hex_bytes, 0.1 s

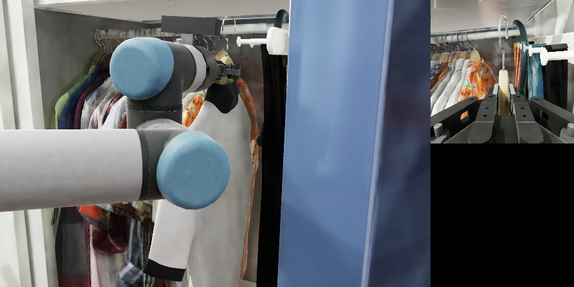R 8 17 765, 36 3 93, 93 8 -36, 12. Camera 838, 0 21 98, 100 0 0

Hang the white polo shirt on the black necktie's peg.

80180B7FD800800800FFB
